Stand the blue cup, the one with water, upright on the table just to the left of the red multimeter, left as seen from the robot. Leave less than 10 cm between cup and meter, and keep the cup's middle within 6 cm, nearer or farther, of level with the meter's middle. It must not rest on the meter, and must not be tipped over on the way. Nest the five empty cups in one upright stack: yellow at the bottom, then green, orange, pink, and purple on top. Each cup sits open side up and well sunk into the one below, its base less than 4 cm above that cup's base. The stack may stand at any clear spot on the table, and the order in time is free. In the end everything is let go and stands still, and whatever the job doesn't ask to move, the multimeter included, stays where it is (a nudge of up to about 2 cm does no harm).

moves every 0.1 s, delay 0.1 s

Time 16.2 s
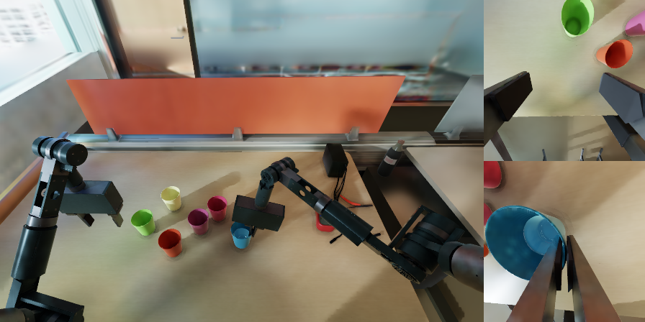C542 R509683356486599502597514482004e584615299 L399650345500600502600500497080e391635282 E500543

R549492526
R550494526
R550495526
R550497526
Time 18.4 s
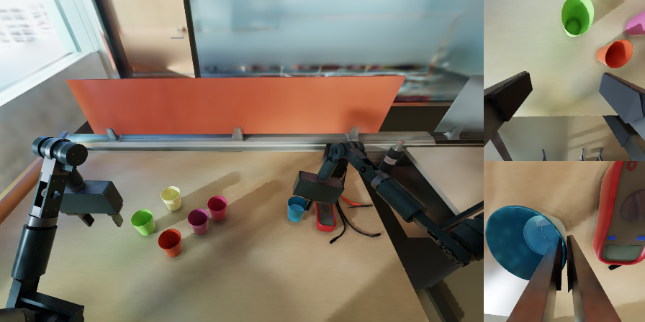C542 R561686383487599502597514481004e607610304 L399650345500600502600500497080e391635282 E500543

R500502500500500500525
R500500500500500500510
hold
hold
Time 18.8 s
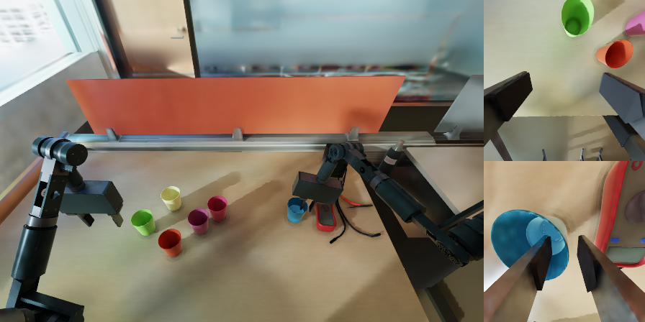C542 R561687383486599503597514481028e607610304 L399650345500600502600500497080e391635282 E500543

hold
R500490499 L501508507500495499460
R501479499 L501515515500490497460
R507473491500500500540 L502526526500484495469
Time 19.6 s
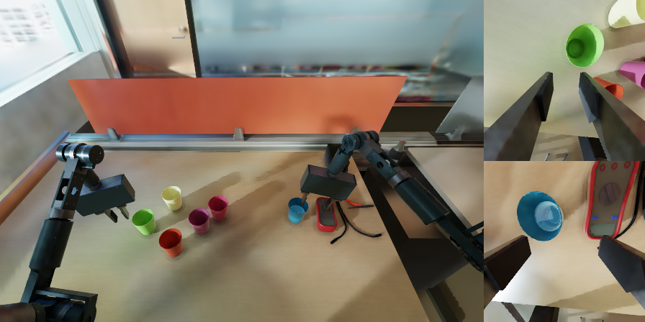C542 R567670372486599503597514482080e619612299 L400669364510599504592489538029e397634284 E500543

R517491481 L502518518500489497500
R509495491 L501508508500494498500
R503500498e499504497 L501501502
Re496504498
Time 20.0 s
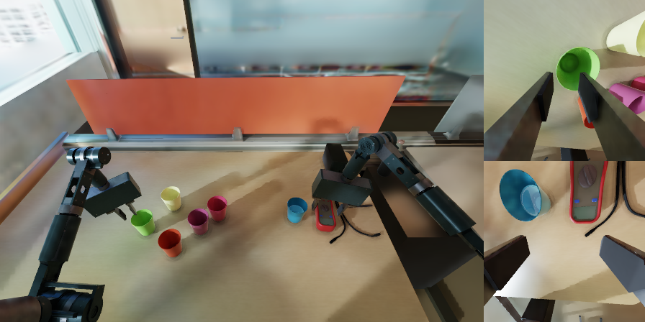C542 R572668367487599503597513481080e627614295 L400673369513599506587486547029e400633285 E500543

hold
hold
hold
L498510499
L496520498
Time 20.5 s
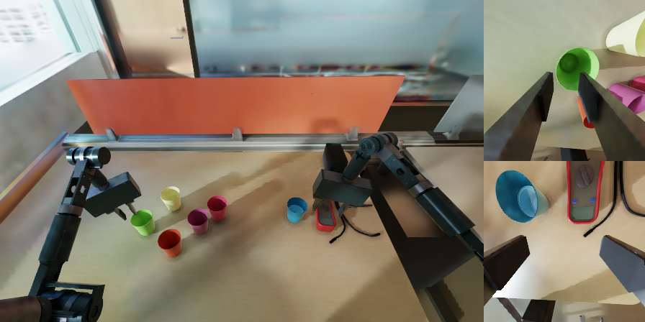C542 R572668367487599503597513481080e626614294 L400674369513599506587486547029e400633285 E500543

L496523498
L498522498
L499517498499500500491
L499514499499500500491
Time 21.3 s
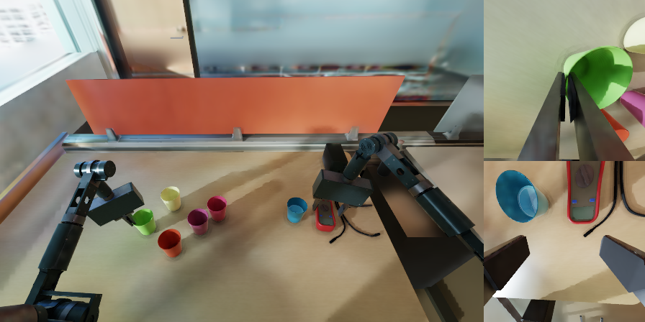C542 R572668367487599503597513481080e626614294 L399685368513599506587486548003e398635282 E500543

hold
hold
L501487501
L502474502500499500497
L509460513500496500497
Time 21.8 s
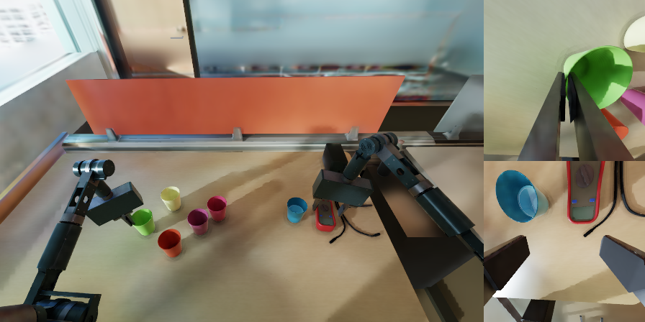C542 R572668367487599503597513481080e626614294 L399683368513599505587486548003e398634283 E500543

L516449523501494500497
L524451534501494500497
L529457540500494500497
L530471543501495500497
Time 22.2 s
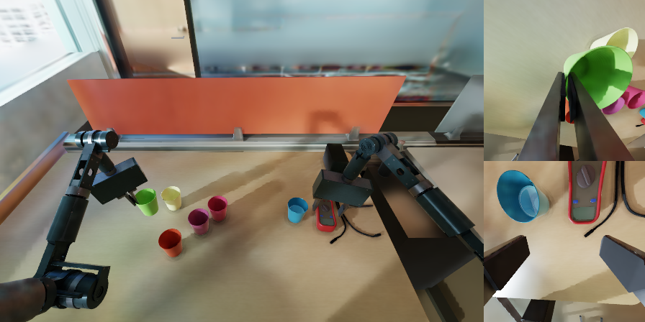C542 R572668367487599503597513481080e626614294 L408661381512599506581487556003e403624297 E500543

L531485544501495500497e505466531
L524498532500496500497e500475522
L514507521500497501497
L507505510
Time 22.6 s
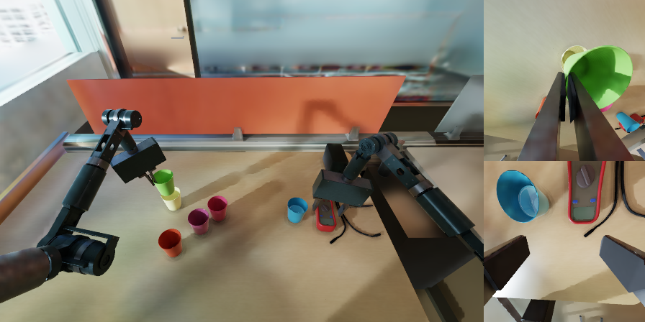C542 R572668366487599503597513481080e626614294 L419659394512599508578486561003e406614306 E500543

L501500502
hold
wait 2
L501514500
L502527500
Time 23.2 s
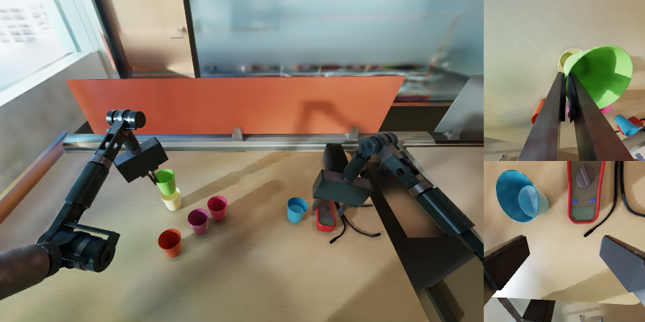C542 R572668367487599503597513481080e626614294 L420661396511599509577485562003e406613307 E500543

L501536499
L500541499
L499531498e491506496
L499519498e490503498
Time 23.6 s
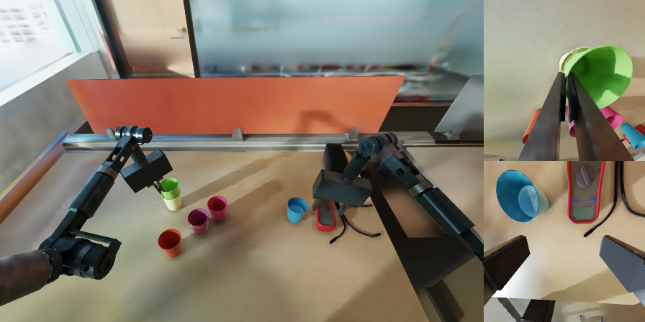C542 R572668367487599503597513481080e626614294 L421675396512599508577486562003e406615305 E500543

L498510499500500500526
L499503499500500500526
L500501500500500500510
hold
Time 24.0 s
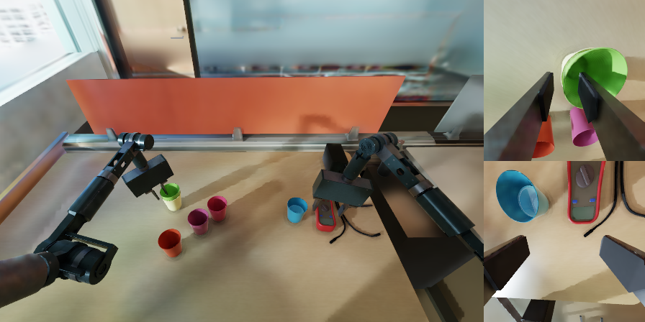C542 R572668367487599503597513481080e626614294 L420679395511599508577486562028e404616305 E500543

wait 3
L500488499
L500477498
L504478488
L507482476
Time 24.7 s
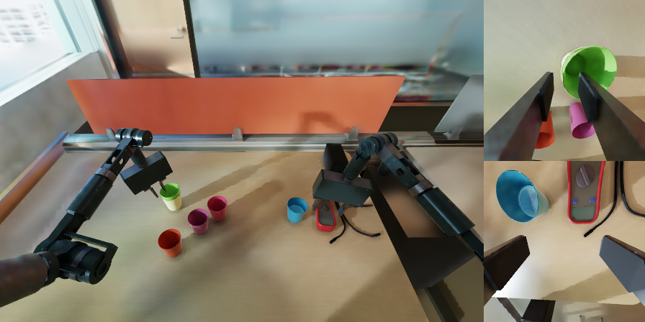C542 R572668367487599503597513481080e626614294 L420673394511599509578486562028e404618303 E500543

L511493460
L514503447e497537461
L516508440e495537456
L515508439
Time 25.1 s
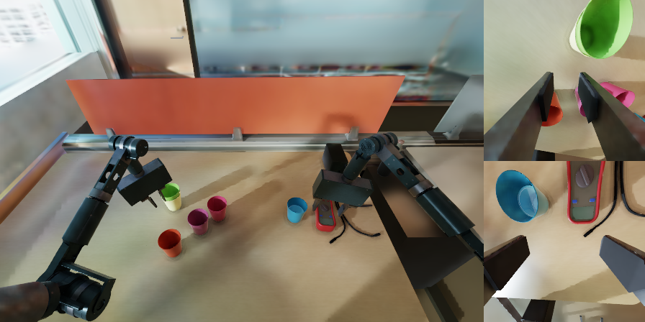C542 R572668367487599503597513481080e626614294 L425670376512599509577485562028e405629291 E500543

L515509439
L515509440
L512506456e495516467
L508504470e491509479
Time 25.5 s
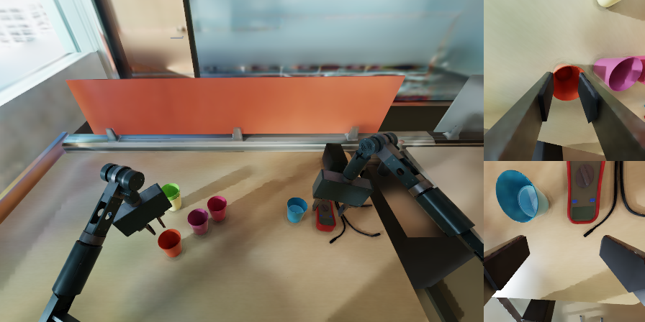C542 R572668367487599503597513481080e626614294 L431673348511599508577486562028e405641272 E500543

L503502486
L501501496
hold
hold
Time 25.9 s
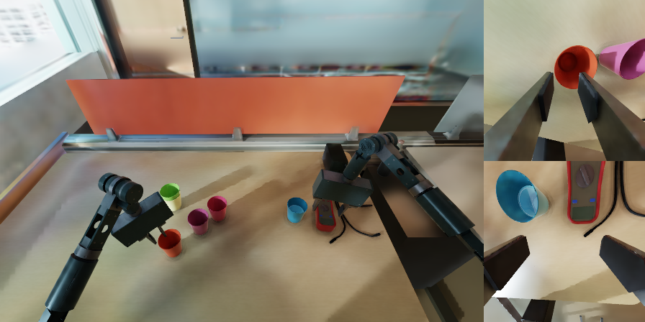C542 R572668367487599503597513481080e626614294 L432673346512599509577485561028e403643267 E500543

hold
L497511499
L494521498
L495524497
L496525498
L498520498499500500492
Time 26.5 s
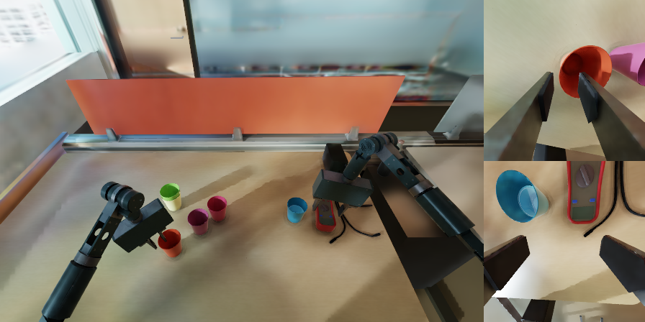C542 R572668367487599503597513481080e626614294 L431682345512599509577485562028e401644264 E500543

L499515498499500500492
L500508499500500500477e492500499
L499503499500500501478e492500501
hold
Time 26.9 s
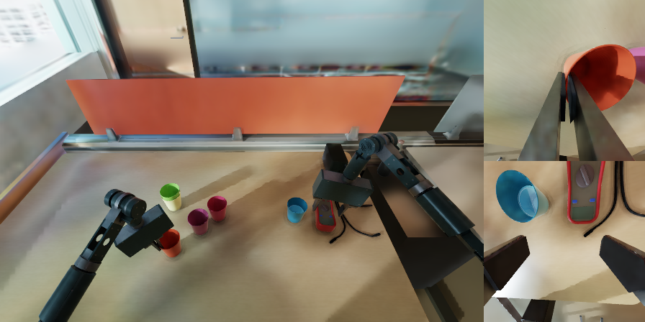C542 R572668367487599503597513481080e626614294 L429686345511599508577486562003e399645262 E500543

hold
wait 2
L500487502
L500474504
L497461518
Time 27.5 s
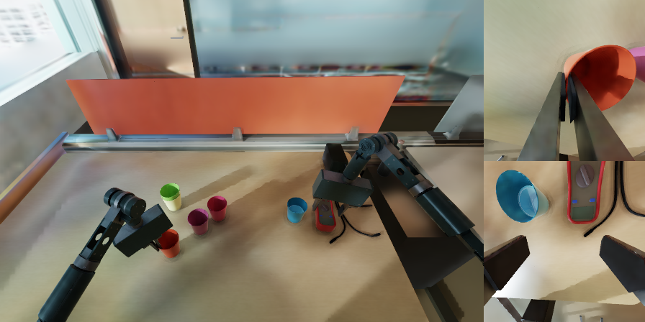C542 R572668367487599503597513481080e626614294 L429683345510599507577488562003e399644265 E500543

L494452530
L491451543
L490456551
L488464557
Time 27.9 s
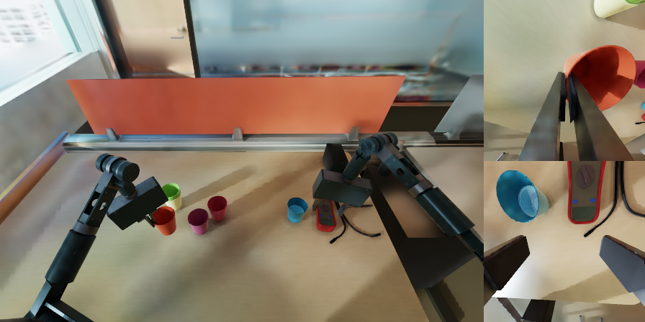C542 R572668367487599503597513481080e626614294 L426665358510599507577487562003e400636282 E500543

L487471559
L486483560
L486491562
L489495547
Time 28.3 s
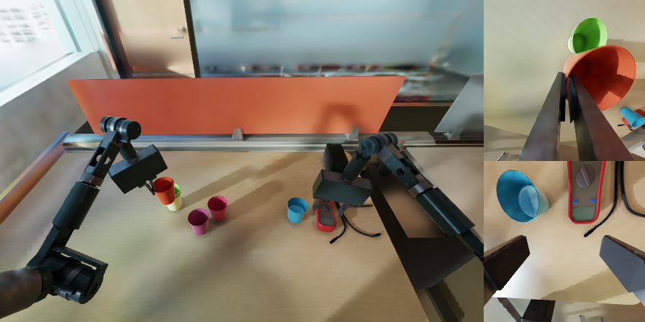C542 R572668367487599503597513481080e626614294 L422656384511599508578487562003e400620301 E500543

L492496531
L496497516
L499498504
hold
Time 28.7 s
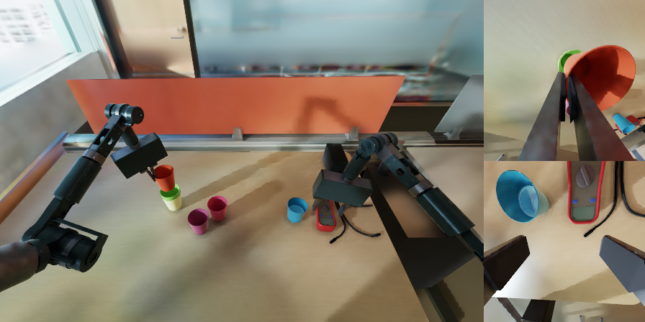C542 R572668367487599503597513481080e626614294 L420655395510599508577487562003e399610309 E500543

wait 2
L501514499
L502528498
L502538498
L501543498
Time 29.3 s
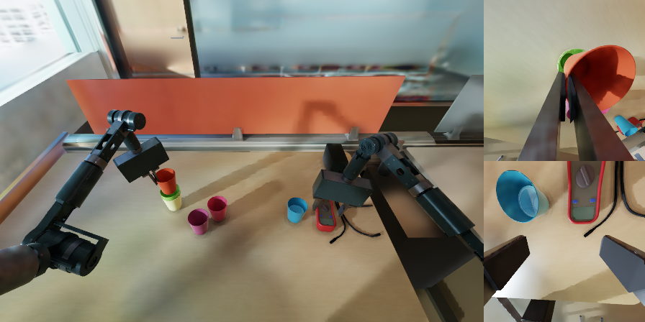C542 R572668367487599503597513481080e626614294 L420662395511599508577486562003e399612308 E500543

L500532498
L499520498
L499510499500500500525
L500503499500500500525
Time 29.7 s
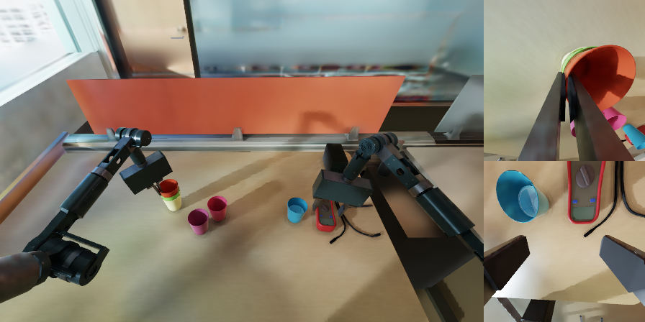C542 R572668367487599503597513481080e626614294 L420674395511599508577486562010e399615305 E500543

L501501500500500500511
hold
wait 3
L500488500
L501477500
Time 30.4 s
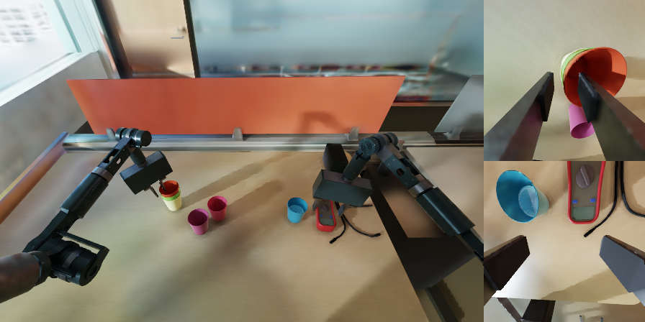C542 R572668367487599503597513481080e626614294 L420674395511599508577486562027e399615306 E500543

L513479499501507500500
L525484499503514500500
L541496497504521501500
L552507495505526502500
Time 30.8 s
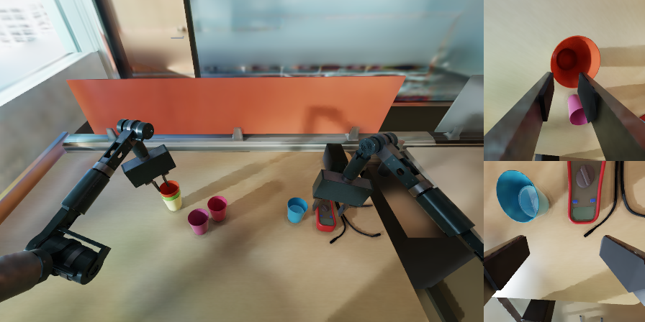C542 R572668367487599503597513481080e626614294 L427666395511599510586485549027e401614306 E500543

L557511493505527501500
L559511493505528501500
L557510493505528502500e511497503
L555510493505527502500e510494505
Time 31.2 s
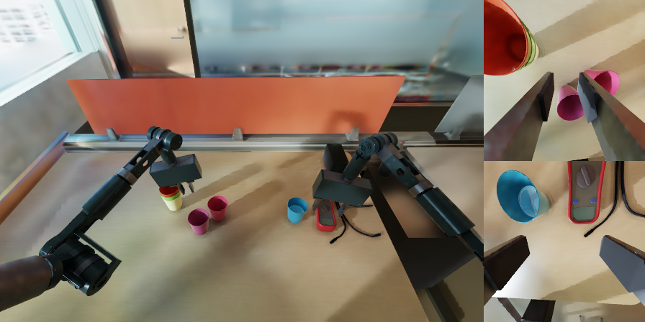C542 R572668367487599503597513481080e626614294 L455671391515598512599485503027e408615306 E500543

L539507495504520501500
L528504496503513501500
L514502499501506501500
L504501499e498497503
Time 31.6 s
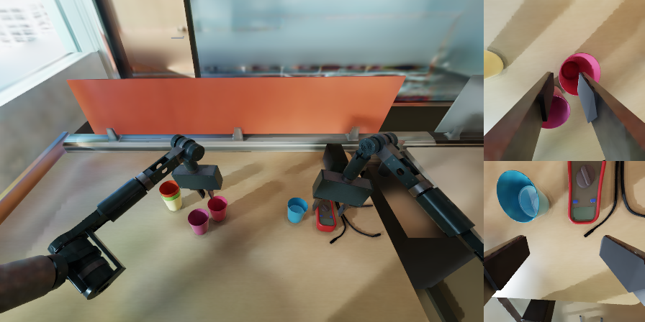C542 R572668367487599503597513481080e626614294 L468673389516598513597487482027e412614307 E500543

Le496499502
hold
hold
hold
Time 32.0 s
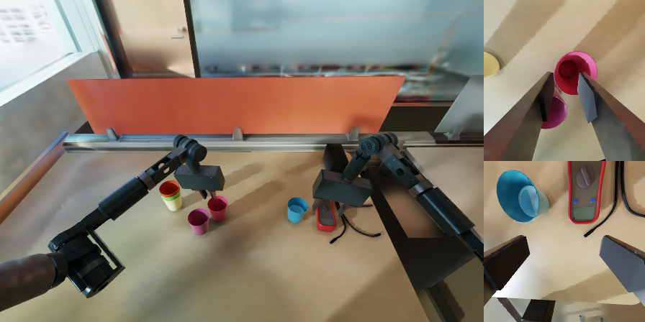C542 R572668367487599503597513481080e626614294 L469673388516598512597486480027e412613307 E500543

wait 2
L497510502
L494520504
L495522503
L497522502
L498518500500500500492e493499501
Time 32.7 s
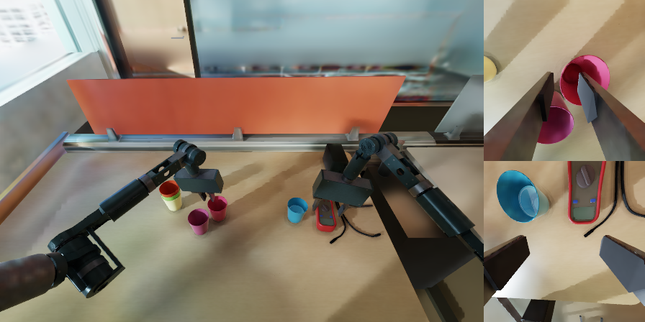C542 R572668367487599503597513481080e626614294 L467681391516598513597487481027e411613307 E500543

L499514499500500500492e492498502
L498508500500500500477
L499503500500500500479
hold
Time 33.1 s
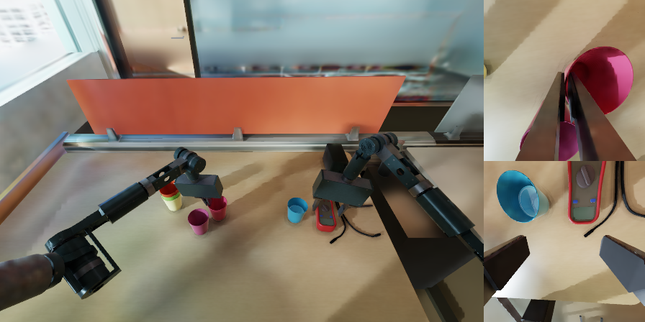C542 R572668367487599503597513481080e626614294 L467686390516598513597487480004e410613307 E500543

hold
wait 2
L499489500
L499478500
L491466502500498500497
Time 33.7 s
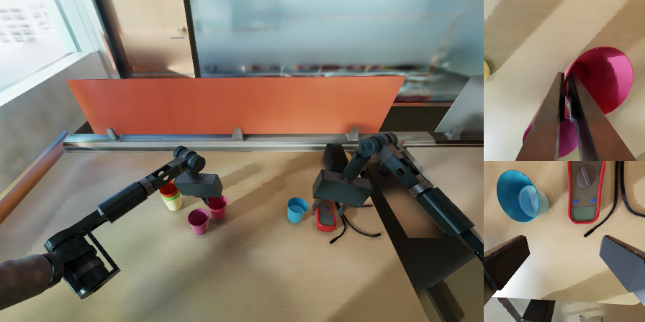C542 R572668367487599503597513481080e626614294 L467682390516598513597487480004e408613308 E500543

L484457503500496500497
L473454506501496500497
L465456508501496500497
L459461509500495500497e473488507
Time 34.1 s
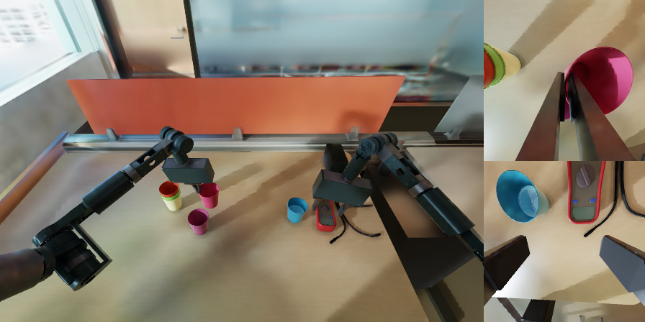C542 R572668367487599503597513481080e626614294 L458665392515598514598487485004e403610310 E500543

L456464510500495500497
L452474511500495500497
L451480511501496500497
L449489511501496500497
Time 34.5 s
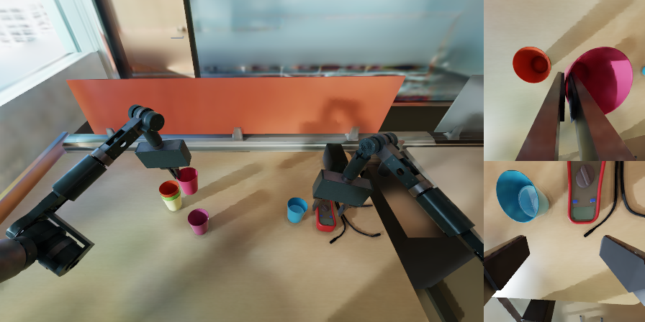C542 R572668367487599503597513481080e626614294 L439652396515598515599487492004e392606312 E500543

L448496511500496500497
L460498508500497500497
L473499505500497500497
L487500502
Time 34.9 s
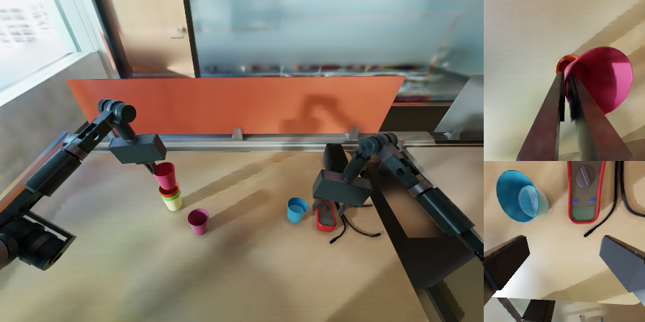C542 R572668367487599503597513481080e626614294 L418650400513598516599487498004e382603311 E500543

L497500501
hold
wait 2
L503514502
L507527504
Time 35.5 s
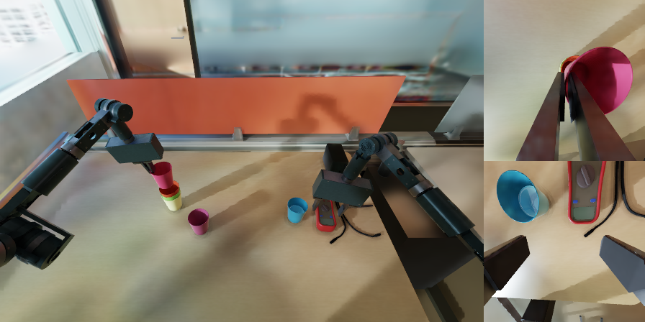C542 R572668367487599503597513481080e626614294 L418651401513598516599487498004e382603311 E500543

L505536502
L501543499
L500534498
L500521498
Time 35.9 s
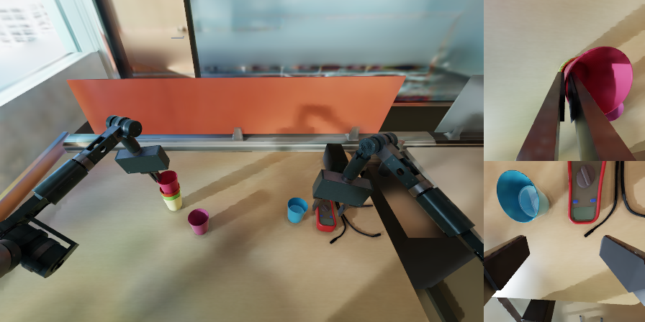C542 R572668367487599503597513481080e626614294 L419666402514598516599486499004e384607310 E500543

L500510499500500500525
L500503499500501500525
L500501500500500500510
hold
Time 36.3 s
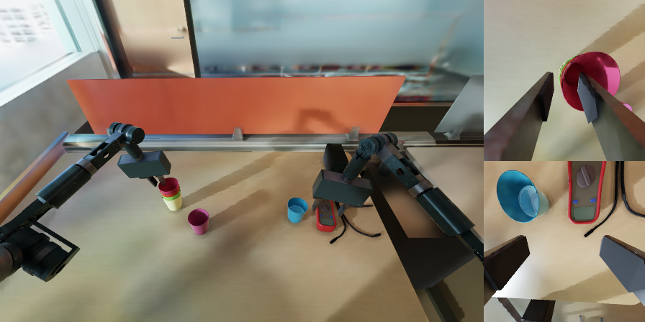C542 R572668367487599503597513481080e626614294 L419669402514598516599486498028e384608309 E500543

hold
hold
L500489499
L501478499
L509479493499498500500
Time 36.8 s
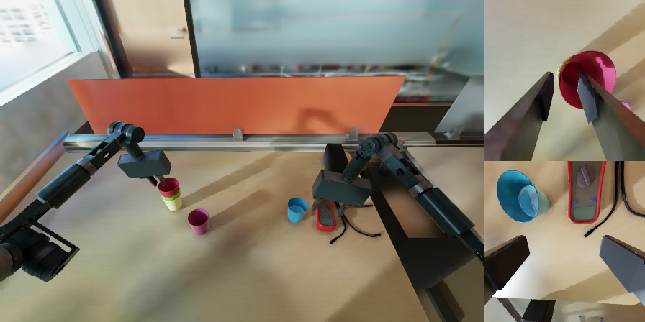C542 R572668367487599503597513481080e626614294 L420667401514598516599486498028e384609309 E500543

L516483486498495500500
L528496475496493499500
L537508465495491498500
L542514460495490499500
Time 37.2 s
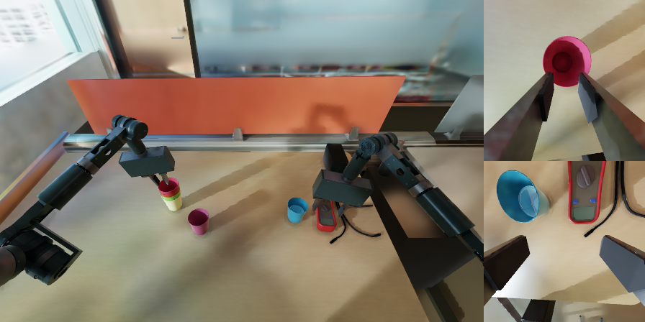C542 R572668367487599503597513481080e626614294 L428661393513598513599486508028e387611307 E500543

L544516459494489499500
L542518462494490498500
L538522464495490498500
L528517473496493499500
